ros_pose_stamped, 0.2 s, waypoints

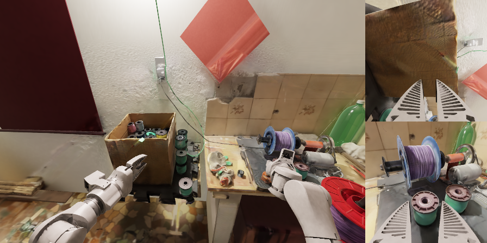R 435 -447 88, 72 -50 -48, -57 -82 1, 73. L 366 198 182, 93 -31 -18, 14 -14 98, 31. Base. Camera -118 27 613, 89 0 -45, 0 -100 0
right_pose: {position: {x: 0.4352, y: -0.4466, z: 0.0876}, orientation: {x: 0.823, y: -0.256, z: 0.484, w: 0.154}}
right_gripper: {position: 0.0735}
left_pose: {position: {x: 0.3663, y: 0.1982, z: 0.1822}, orientation: {x: 0.641, y: 0.421, z: 0.398, w: 0.504}}
left_gripper: {position: 0.0312}
base: {forward: 0.0000, left: 0.0000, turn_left: 0.000}

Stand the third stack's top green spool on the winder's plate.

right_pose: {position: {x: 0.4348, y: -0.4463, z: 0.0912}, orientation: {x: 0.822, y: -0.256, z: 0.485, w: 0.155}}
right_gripper: {position: 0.0744}
left_pose: {position: {x: 0.3663, y: 0.1982, z: 0.1822}, orientation: {x: 0.642, y: 0.421, z: 0.397, w: 0.504}}
left_gripper: {position: 0.0316}
base: {forward: 0.0001, left: -0.0002, turn_left: 0.000}
